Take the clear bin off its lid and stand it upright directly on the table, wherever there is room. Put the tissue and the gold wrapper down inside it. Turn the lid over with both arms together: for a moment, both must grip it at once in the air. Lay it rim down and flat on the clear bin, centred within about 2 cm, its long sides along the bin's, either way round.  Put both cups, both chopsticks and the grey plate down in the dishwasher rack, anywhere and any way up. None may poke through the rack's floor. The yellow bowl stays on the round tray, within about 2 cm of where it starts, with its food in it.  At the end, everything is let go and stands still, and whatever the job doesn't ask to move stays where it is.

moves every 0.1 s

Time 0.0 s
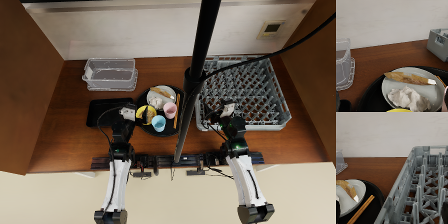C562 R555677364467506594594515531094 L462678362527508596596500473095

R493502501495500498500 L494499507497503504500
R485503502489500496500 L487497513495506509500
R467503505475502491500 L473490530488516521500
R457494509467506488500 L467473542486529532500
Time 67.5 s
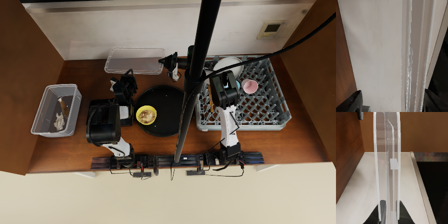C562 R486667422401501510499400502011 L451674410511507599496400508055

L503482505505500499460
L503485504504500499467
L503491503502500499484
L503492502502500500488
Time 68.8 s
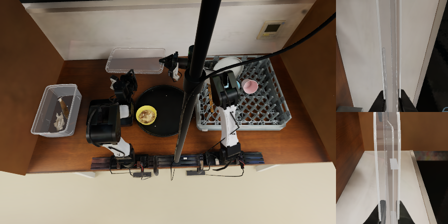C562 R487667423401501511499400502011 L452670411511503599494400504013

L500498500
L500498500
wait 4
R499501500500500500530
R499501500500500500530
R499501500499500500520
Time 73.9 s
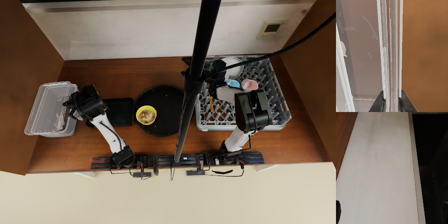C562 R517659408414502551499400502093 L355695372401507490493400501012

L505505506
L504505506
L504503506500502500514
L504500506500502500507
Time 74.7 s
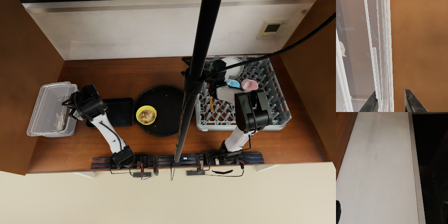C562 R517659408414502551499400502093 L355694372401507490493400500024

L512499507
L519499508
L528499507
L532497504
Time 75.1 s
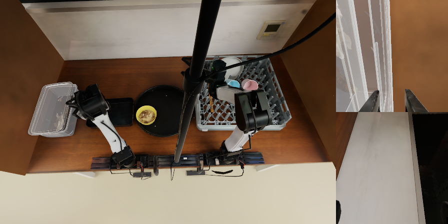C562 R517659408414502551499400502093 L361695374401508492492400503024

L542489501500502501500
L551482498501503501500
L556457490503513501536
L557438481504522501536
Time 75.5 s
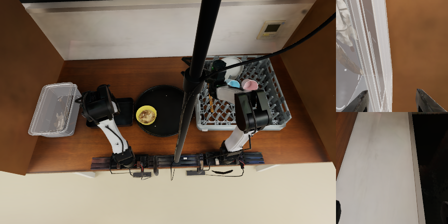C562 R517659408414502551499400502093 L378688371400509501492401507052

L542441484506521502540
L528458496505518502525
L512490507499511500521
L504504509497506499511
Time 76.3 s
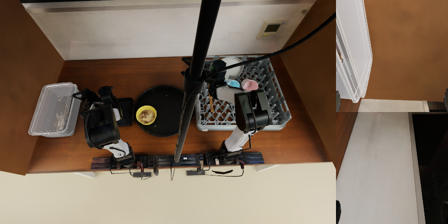C562 R517659408414502551499400502093 L386675367401506515494400501094

L501504506497503500500
L501503506498503500500
L501503506
L501503504
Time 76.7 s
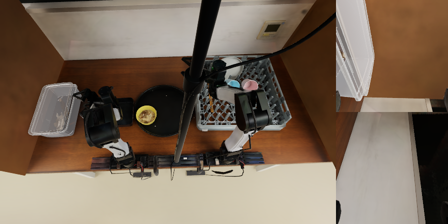C562 R517659408414502551499400502093 L386676368402507516494400503094

L501501503
L501499502
hold
hold
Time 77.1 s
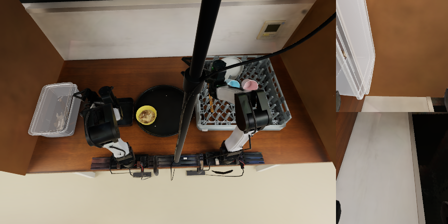C562 R517659408414502551499400502093 L386676368402507517494400504094

hold
hold
hold
hold
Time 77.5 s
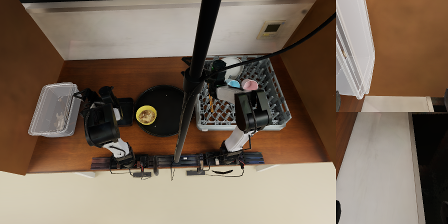C562 R517659408414502551499400502093 L386676368402507517494400504094

hold
hold
hold
hold
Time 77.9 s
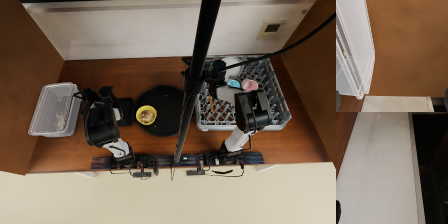C562 R517659408414502551499400502093 L386676368402507517494400504094

hold
hold
hold
hold
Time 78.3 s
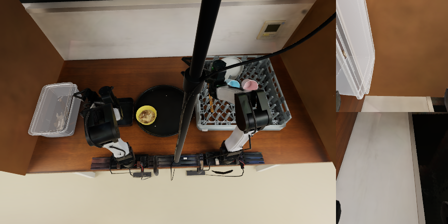C562 R517659408414502551499400502093 L386676368402507517494400504094

done
